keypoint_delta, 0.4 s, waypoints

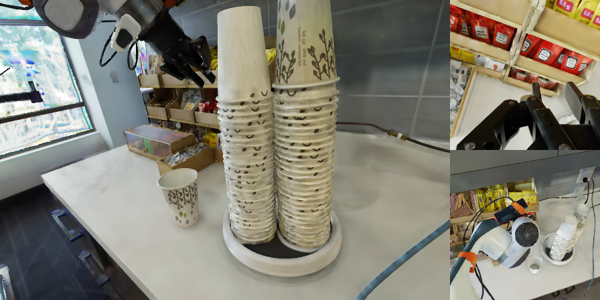R -54 44 562, 49 76 42, 83 -27 -49, 34. Camera 341, -4 38 92, 99 11 0

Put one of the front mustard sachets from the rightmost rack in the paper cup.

R567491505547424549530448522
